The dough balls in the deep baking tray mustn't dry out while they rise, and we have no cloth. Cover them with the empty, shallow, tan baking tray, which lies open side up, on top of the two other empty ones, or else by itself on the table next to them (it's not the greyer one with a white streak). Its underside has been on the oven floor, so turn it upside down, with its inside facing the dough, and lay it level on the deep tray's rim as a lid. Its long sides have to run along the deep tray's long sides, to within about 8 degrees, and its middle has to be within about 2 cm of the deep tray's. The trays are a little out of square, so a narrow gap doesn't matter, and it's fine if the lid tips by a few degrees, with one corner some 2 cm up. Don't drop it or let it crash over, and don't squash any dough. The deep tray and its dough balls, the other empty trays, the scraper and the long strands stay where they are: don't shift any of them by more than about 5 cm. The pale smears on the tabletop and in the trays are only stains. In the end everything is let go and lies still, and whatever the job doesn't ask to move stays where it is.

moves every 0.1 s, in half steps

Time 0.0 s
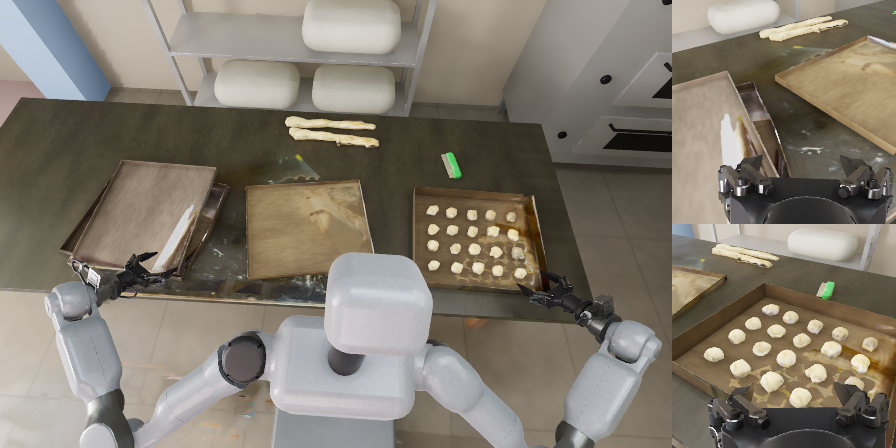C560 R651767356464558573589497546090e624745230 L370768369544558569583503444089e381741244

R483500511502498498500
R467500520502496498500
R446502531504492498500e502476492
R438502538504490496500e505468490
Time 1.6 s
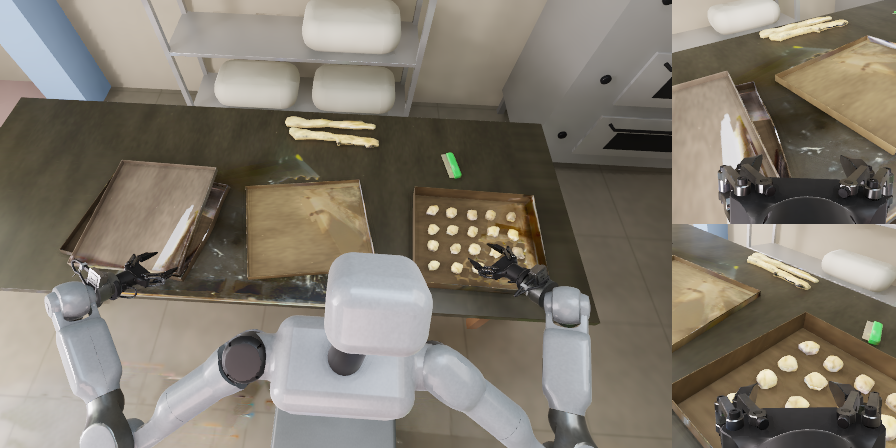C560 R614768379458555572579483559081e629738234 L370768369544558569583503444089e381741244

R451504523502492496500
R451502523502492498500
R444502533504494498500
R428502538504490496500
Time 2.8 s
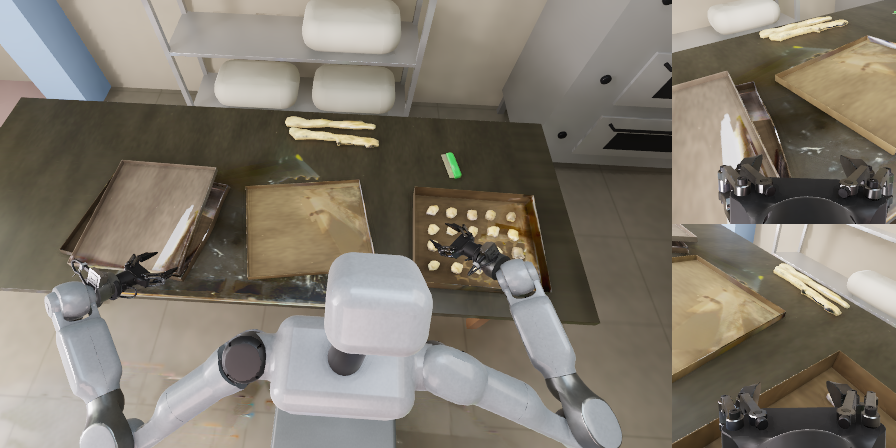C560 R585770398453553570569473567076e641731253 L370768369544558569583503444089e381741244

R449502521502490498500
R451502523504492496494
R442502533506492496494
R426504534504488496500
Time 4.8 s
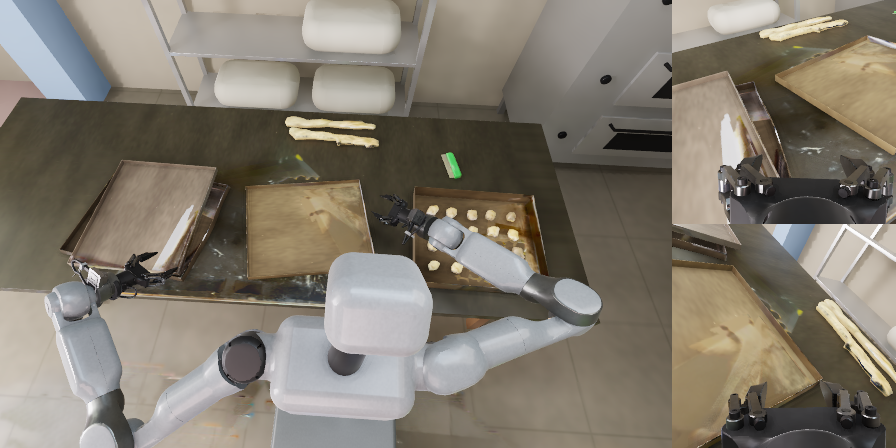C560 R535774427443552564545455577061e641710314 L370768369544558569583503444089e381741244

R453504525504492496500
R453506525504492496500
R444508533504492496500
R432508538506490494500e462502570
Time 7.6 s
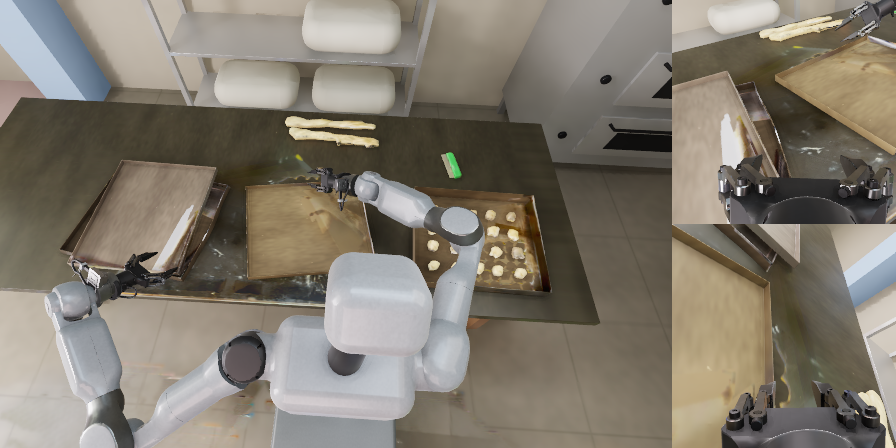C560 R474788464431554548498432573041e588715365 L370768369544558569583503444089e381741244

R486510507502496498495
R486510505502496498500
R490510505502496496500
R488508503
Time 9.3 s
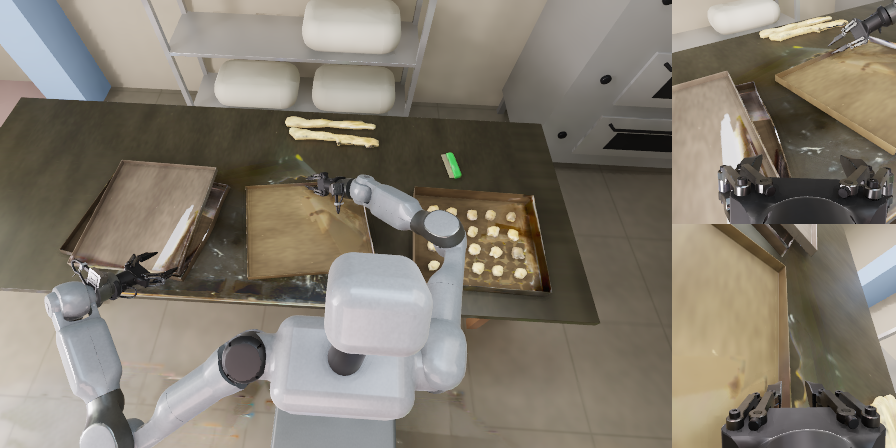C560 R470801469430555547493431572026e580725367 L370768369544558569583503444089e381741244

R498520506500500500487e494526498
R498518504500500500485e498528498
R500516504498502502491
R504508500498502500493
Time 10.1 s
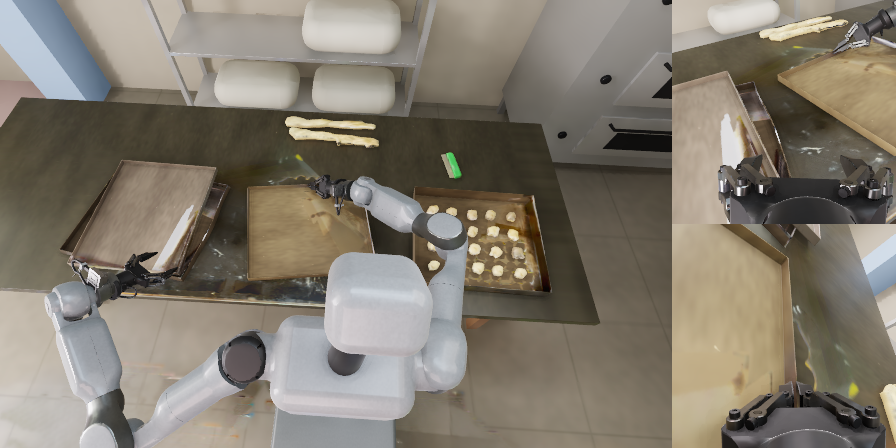C560 R473804467433558546496435576006e582726367 L370768369544558569583503444089e381741244

R534504464478510493500
R538506464474510493500
R538506466474510493500e526490493
R538508468473510491500e520492493
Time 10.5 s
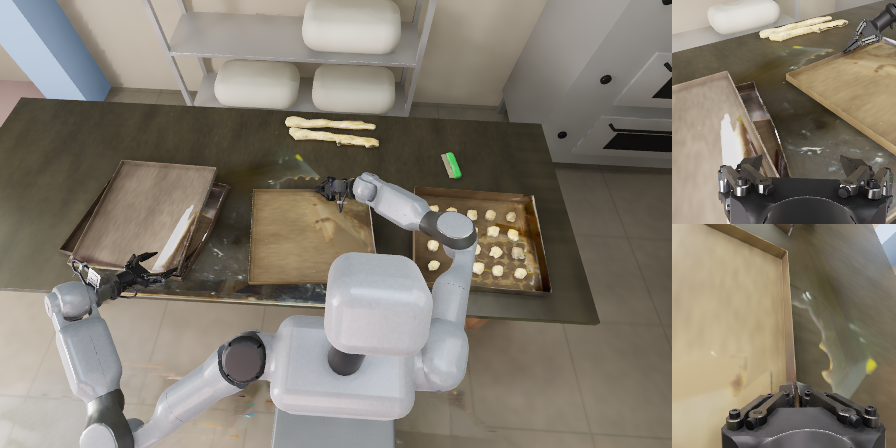C560 R480804460440569540500450586006e587722365 L370768369544558569583503444089e381741244

R536508468474510493500
R536508470472510494500
R536508472472510494500
R539508476472510494500
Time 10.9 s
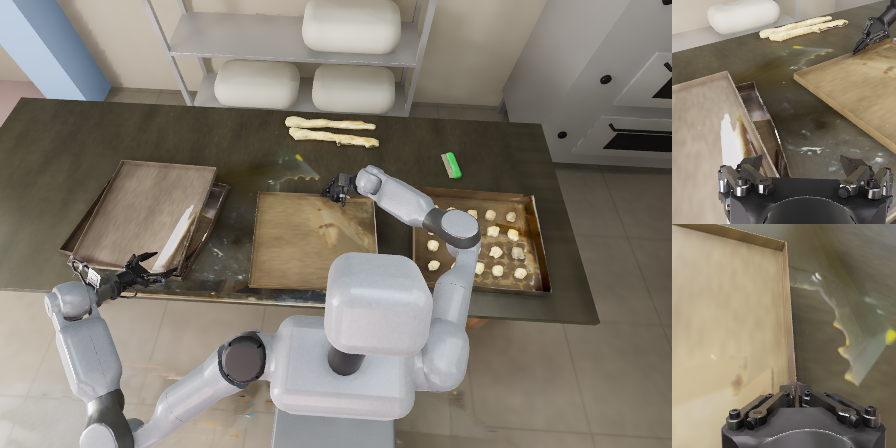C560 R487805455445578530505468595005e588720365 L370768369544558569583503444089e381741244

R541506478472508494500
R541504478474508493500
R541504480474510493500
R525502489484506495500
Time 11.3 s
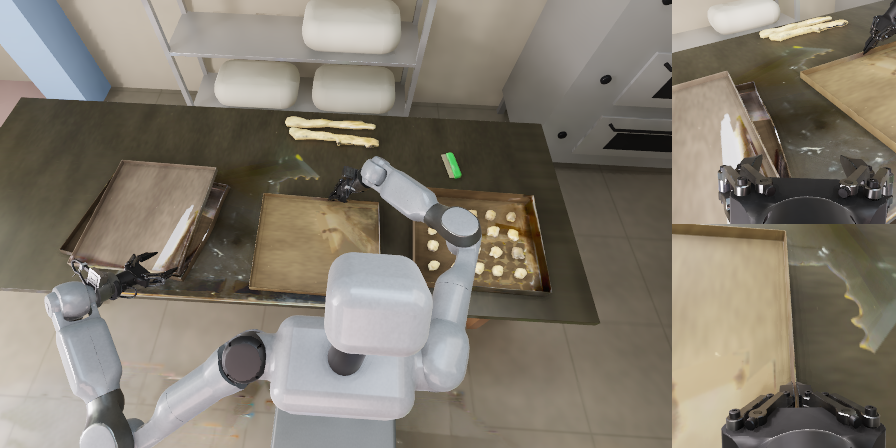C560 R495806450449584517510486598005e587717365 L370768369544558569583503444089e381741244

R522502493488504497500
R523502489488504497500
R525502489488506497500
R522502491488506497500
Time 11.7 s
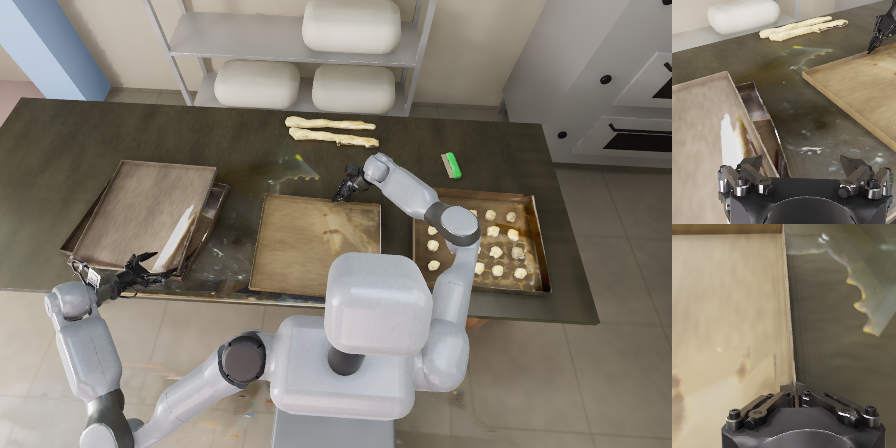C560 R498806448451586512513494599005e587716365 L370768369544558569583503444089e381741244

R520502493490504499500
R516504495494502498500
R516504493496502498500
R516504493494502498500
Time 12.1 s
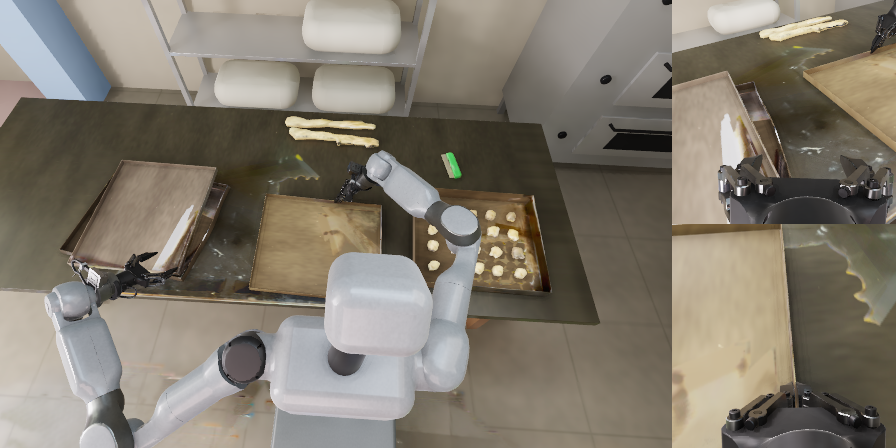C560 R501806447452587509514498599005e587716365 L370768369544558569583503444089e381741244

R516502491494502498500e500486500
R514502495e498484500
R508504498498500498495
R502502500500500500495
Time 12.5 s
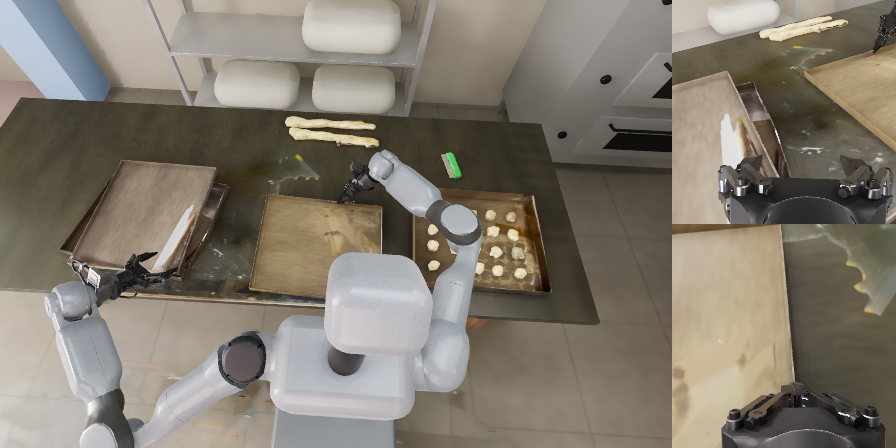C560 R503806446452587507515500599003e587714365 L370768369544558569583503444089e381741244

hold
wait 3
R498500498500500500514
R496498500500500500511
R484498501500498498507
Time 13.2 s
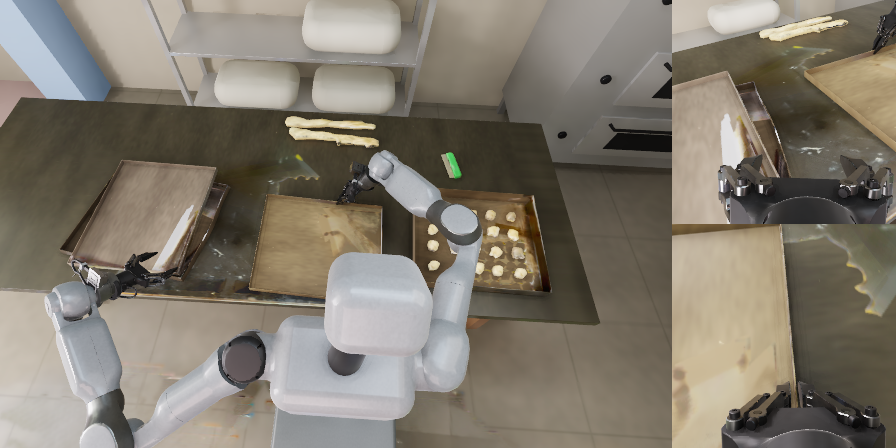C560 R502806446452587507515500599012e586714366 L370768369544558569583503444089e381741244

R474498503
R462500504500496500500
R456500506500494500500
R462502504
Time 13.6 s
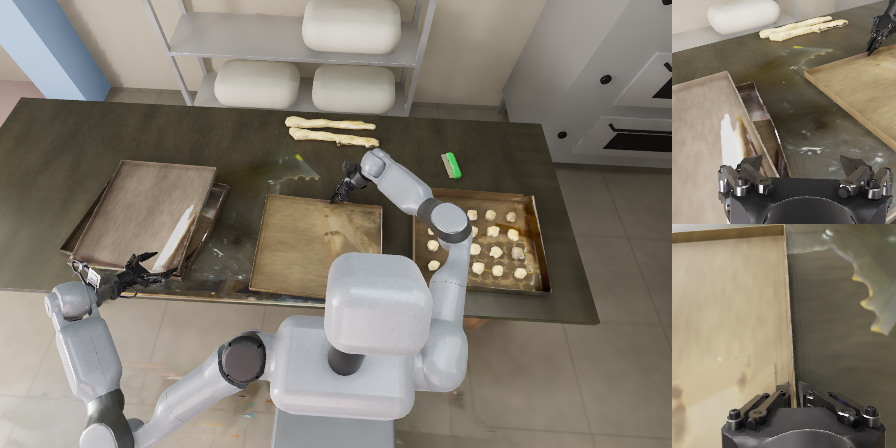C560 R495806447452587506512500599012e580715367 L370768369544558569583503444089e381741244

R470502504
R486502501498498500488
R494500500498500500488
R500500504500500500494
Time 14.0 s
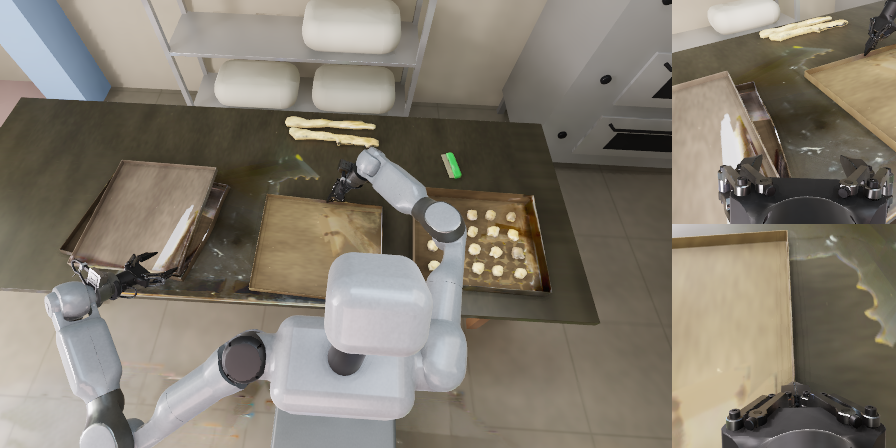C560 R493806447452588505511500599002e577715368 L370768369544558569583503444089e381741244

hold
hold
hold
R500484500506500500498
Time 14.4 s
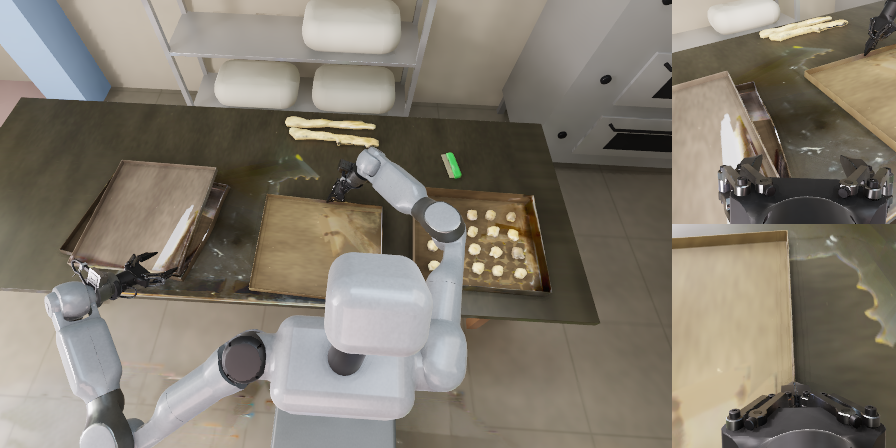C560 R493806447452588506511500599002e578715368 L370768369544558569583503444089e381741244

R500468500510500499498
R500436496516500499498
R496410496522500499498
R493384490530498498498e558418471
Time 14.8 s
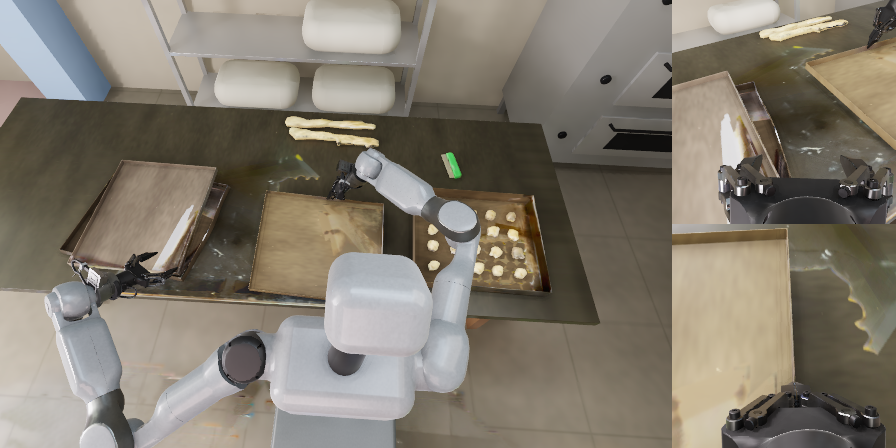C560 R493796446454588516512488599003e586708365 L370768369544558569583503444089e381741244

R493370484534498498498e560410463
R497362482536498498498
R499362482538498498498
R499360488540498498498
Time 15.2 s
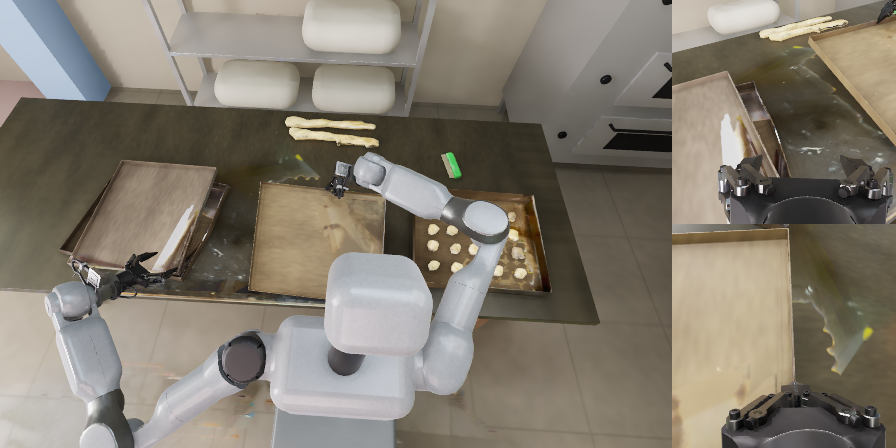C560 R492774442457583536510465593003e596693358 L370768369544558569583503444089e381741244

R498354496542500498498e531412450
R498358506542500498498e519410449
R503360512544498496498
R505370512544500498498
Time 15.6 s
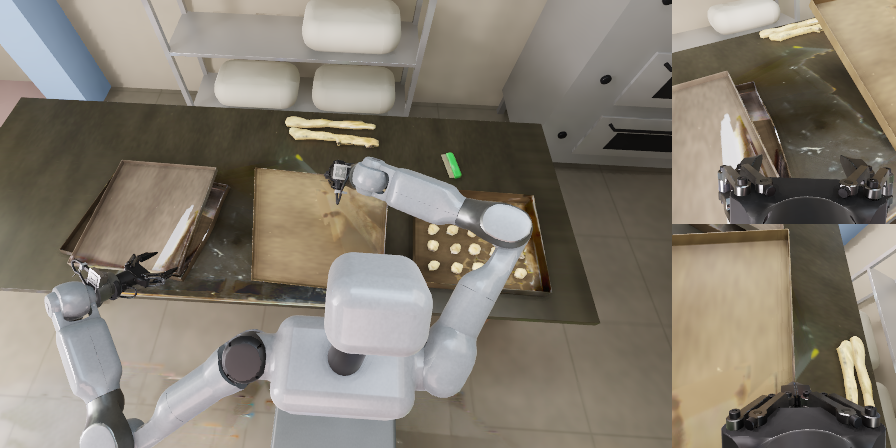C560 R492751442459572556508441580003e600680350 L370768369544558569583503444089e381741244

R503374510544500498498e511440455
R498380508544500498498e502436456
R501384510546500495498
R501396516544500496498
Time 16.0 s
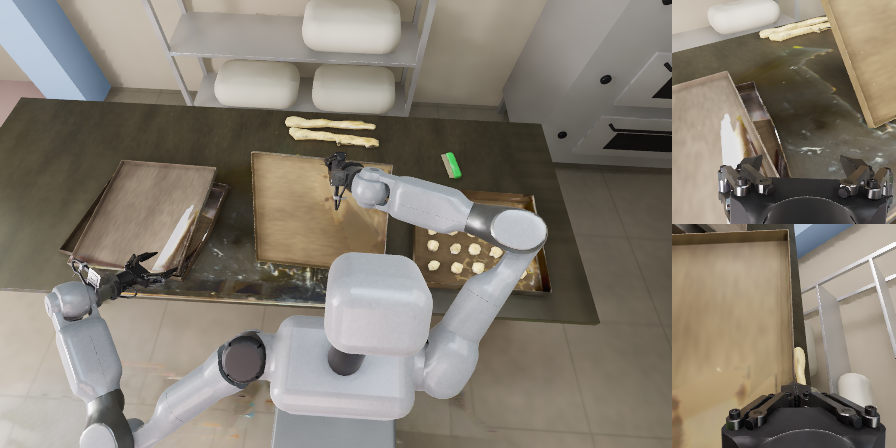C560 R492731443461554574506421561003e601671343 L370768369544558569583503444089e381741244

R503406518542500496498e494460470
R505414526542500498498e486458473
R504416528544500496498
R504428534544500496498
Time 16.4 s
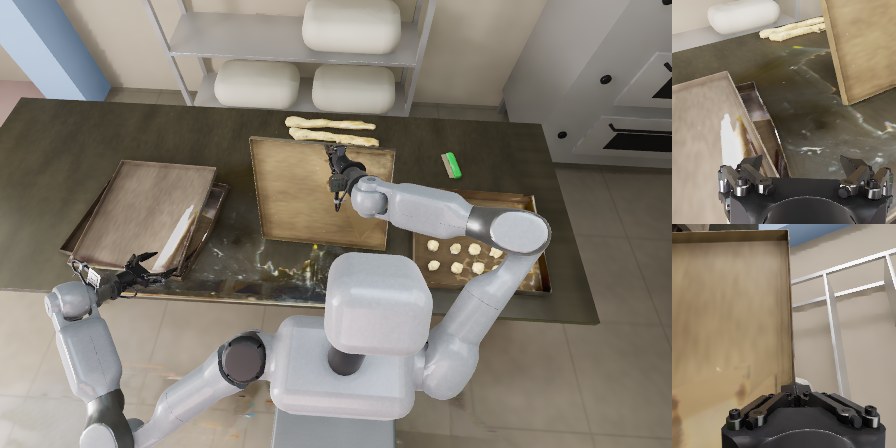C560 R493718448462533586503407537003e599666340 L370768369544558569583503444089e381741244

R504440534540500498498
R506450536536500498498e468476500
R504454536536500498498e458470498
R504446538536502494498
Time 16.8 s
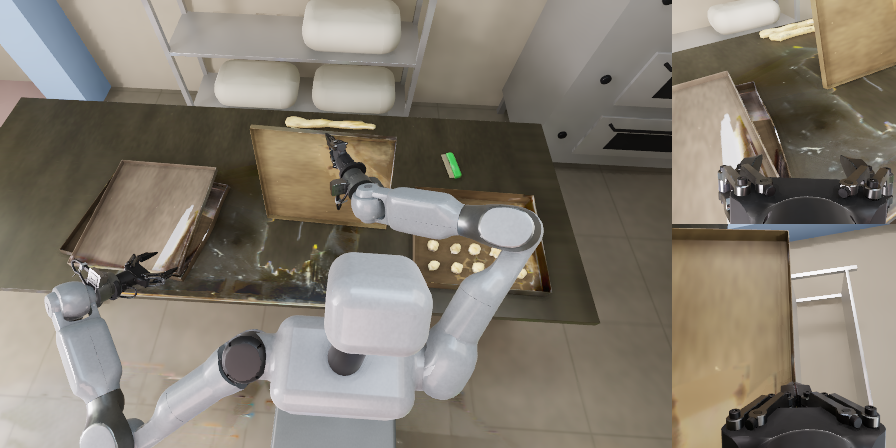C560 R493713454462514591500401516003e594664341 L370768369544558569583503444089e381741244

R506436542536502496497
R506412536526502501497
R507388526516502501498e482458469
R511370513514502503498e487444453
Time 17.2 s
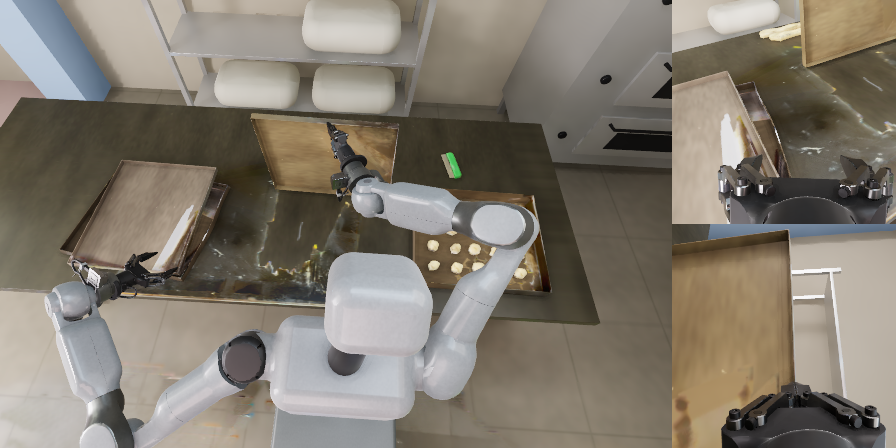C560 R495705460463507593498400507003e591661341 L370768369544558569583503444089e381741244

R517362509514502503498
R534382504512502501498
R558396503512504503498
R578412504512504503498
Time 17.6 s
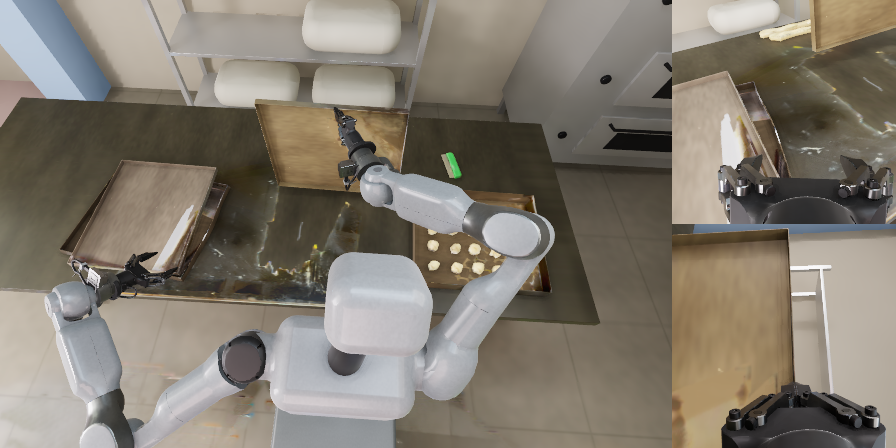C560 R501692460463505593498400505002e594656333 L370768369544558569583503444089e381741244

R580430499510504503498e543484447
R560442499508504504498e526486458
R558444499508502504498
R564444496510500503498
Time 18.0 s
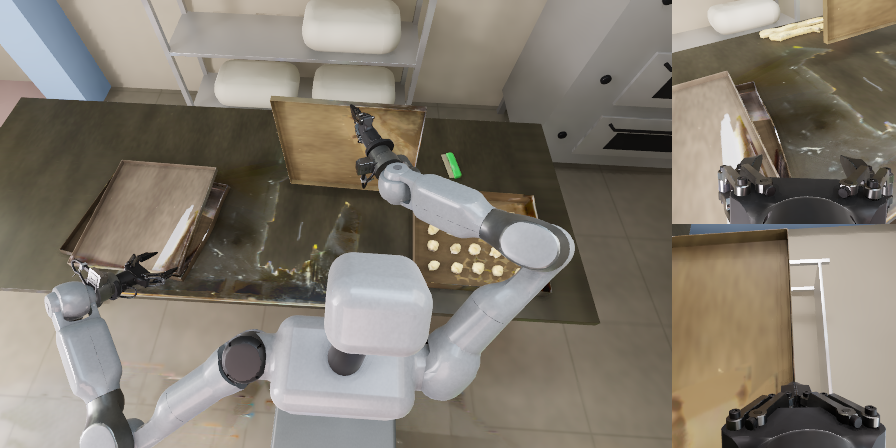C560 R513690460464505593498400505002e600655326 L370768369544558569583503444089e381741244

R572446498510502503498
R578450500510504503498
R576450496510502503498
R580450497508502504498
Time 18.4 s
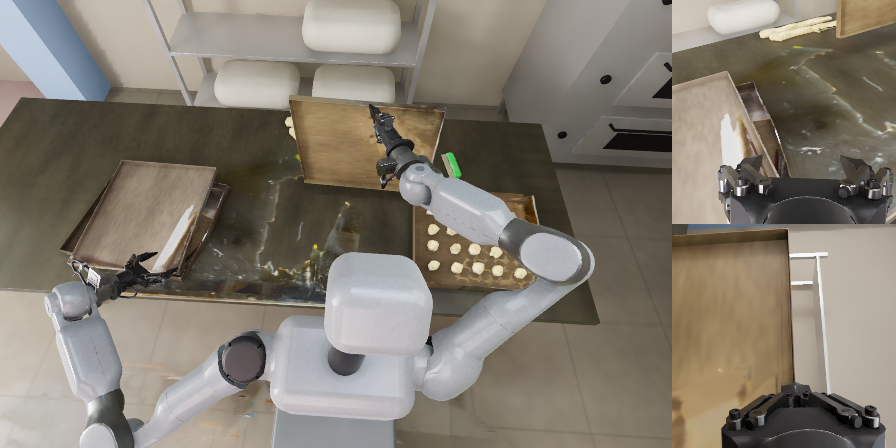C560 R527689459465505593498400505002e608656320 L370768369544558569583503444089e381741244

R554450499508502504498
R552450499510502503498e537516474
R560452497510500501498
R582454497508502504498
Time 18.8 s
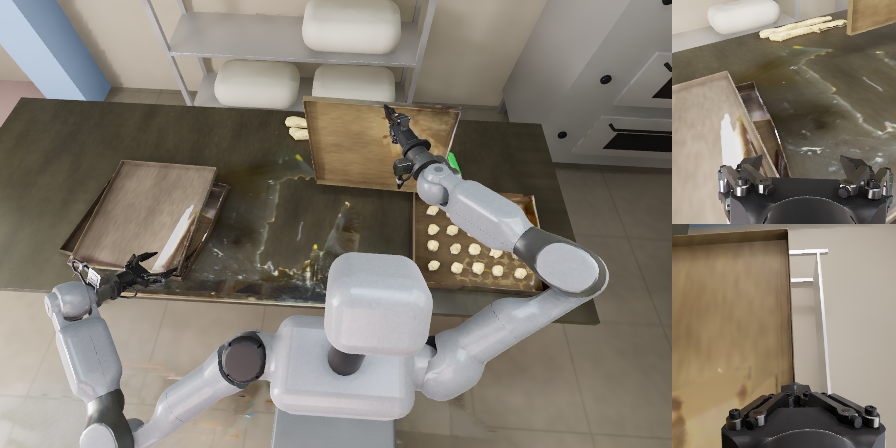C560 R538689459465506593498400505002e615660315 L370768369544558569583503444089e381741244

R564452498510504503498
R560448501510504503498
R566448498510500503498
R582450499510502503498e548536463
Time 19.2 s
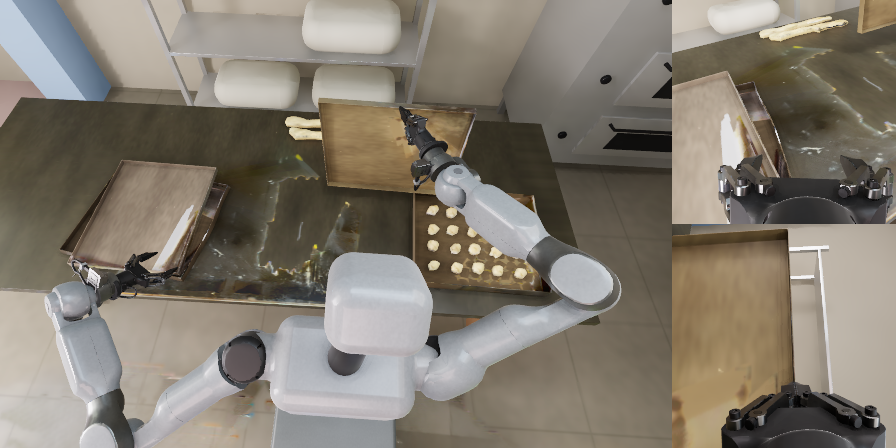C560 R549690458465506593498400506002e621663309 L370768369544558569583503444089e381741244

R570450502510506503498e537530474
R566448502510504505498
R566448498512500503498
R584452499510502503498
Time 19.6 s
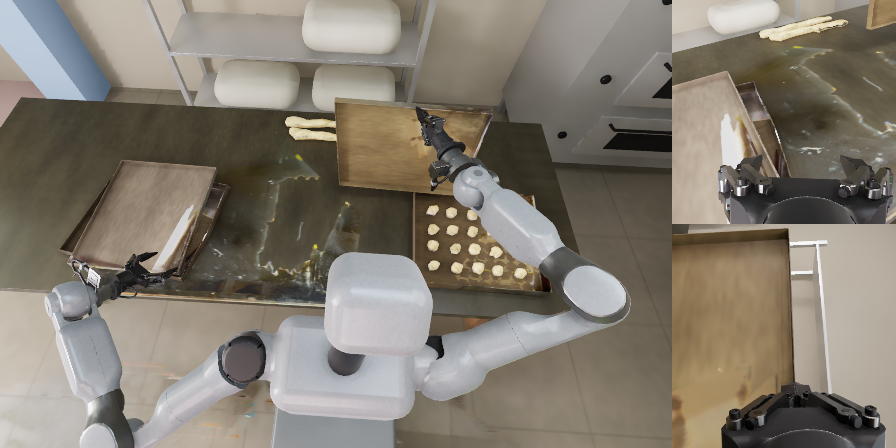C560 R561690458465506593498400505002e627668305 L370768369544558569583503444089e381741244

R568452502510504503498
R564450500510504503498
R566450496510502501498
R584452499510504501498e532540470
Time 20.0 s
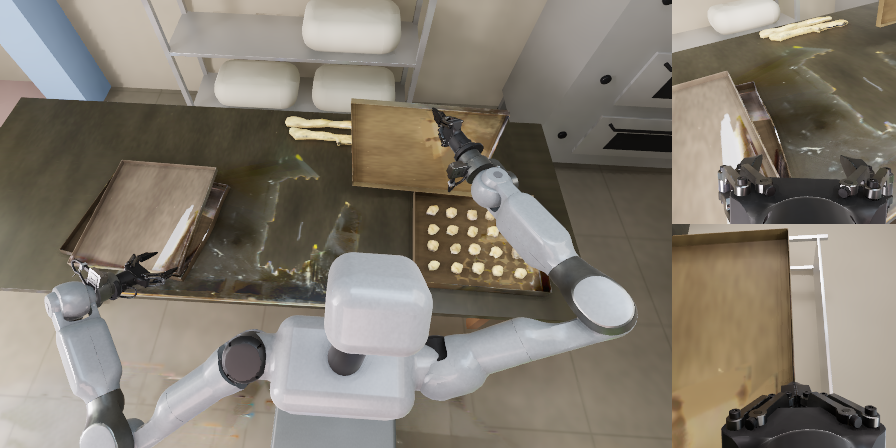C560 R573691458466506594498400506002e632673300 L370768369544558569583503444089e381741244

R568452502510504503498e525534479
R564448500510502505498
R562450496510500503498
R584456497510504503498
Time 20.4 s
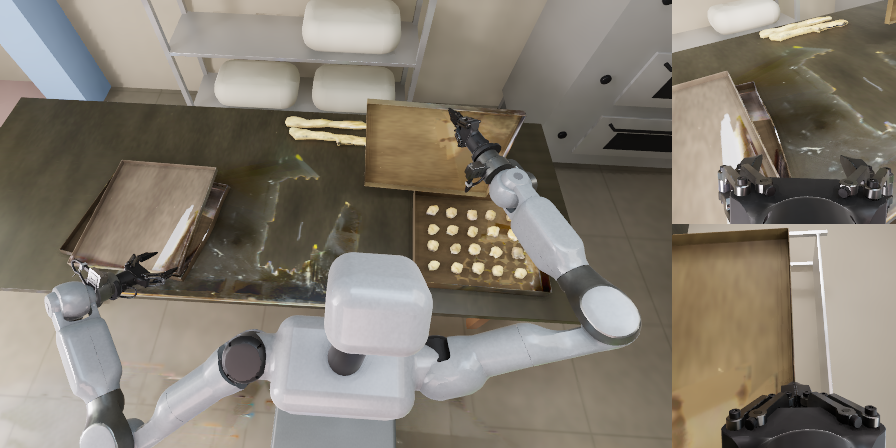C560 R585691458466506594498400505002e636678297 L370768369544558569583503444089e381741244

R568454500510504503498
R564452498510504503498
R564452496510500501498
R582456497510502501498e519536483
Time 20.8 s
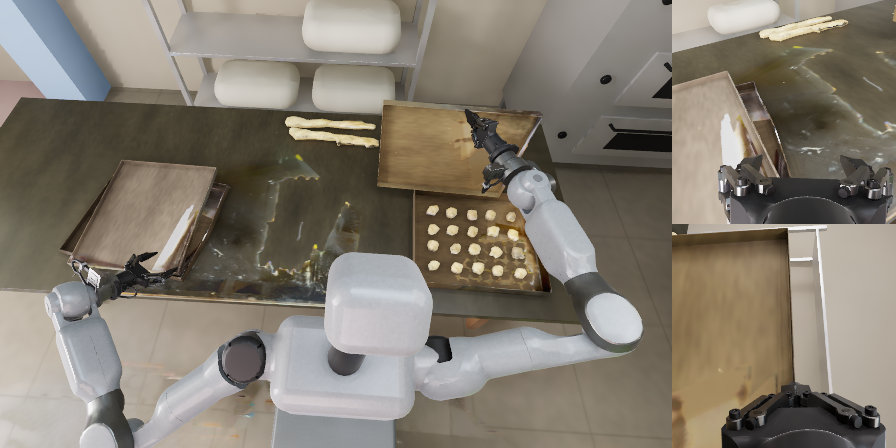C560 R597691457466506594498400505002e638683294 L370768369544558569583503444089e381741244

R568454500510504503498e515532487
R564452498510504505498
R560450495510500503498
R576452496510502501498
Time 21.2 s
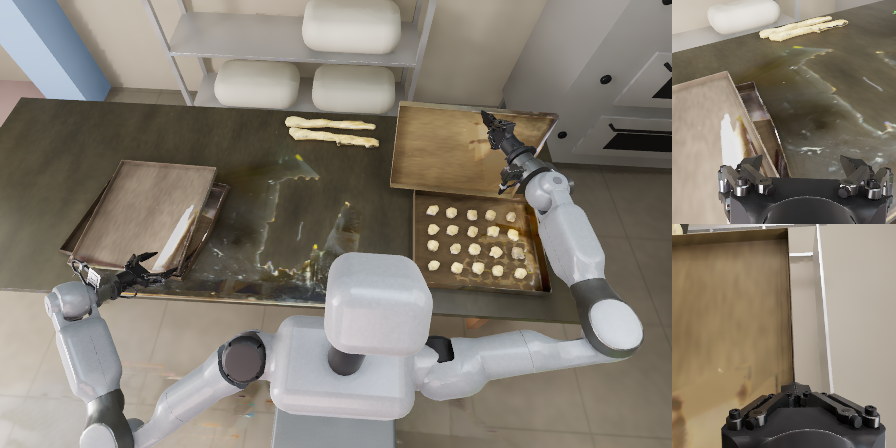C560 R610692457466505594498400505002e640688293 L370768369544558569583503444089e381741244

R564452498510504501498
R562458498508504504498
R562458496508500504498
R576460498510502503498
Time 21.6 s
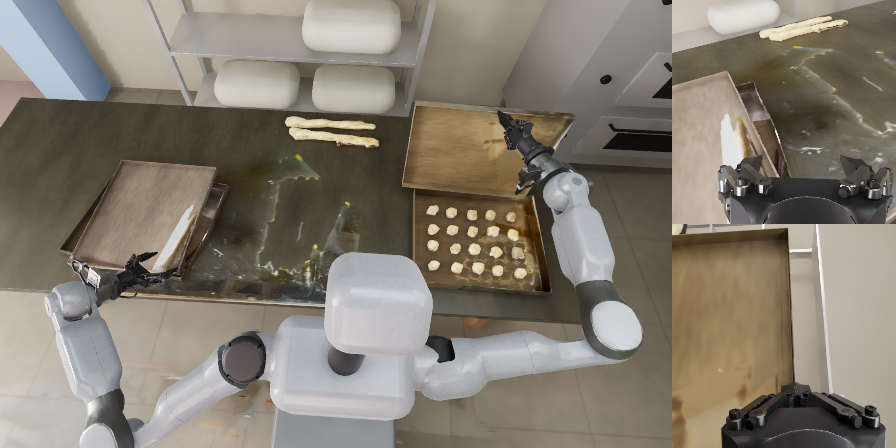C560 R621692457467505594498400505002e641690293 L370768369544558569583503444089e381741244

R564462500510504501498e506520500
R550464499508504504498e506518500
R536456496508500504498
R534450496510500503498
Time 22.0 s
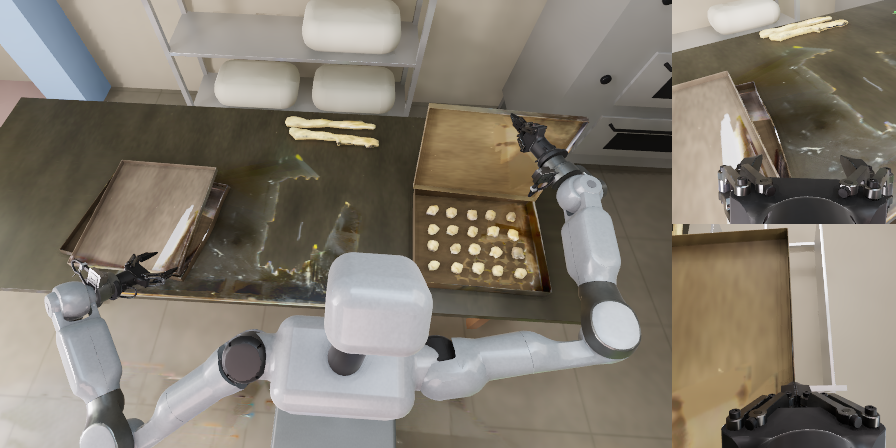C560 R631694457468506594498400506002e642692293 L370768369544558569583503444089e381741244

R532450498510502503498
R524452499510502503498
R514452499510500503498
R512450497510500503498
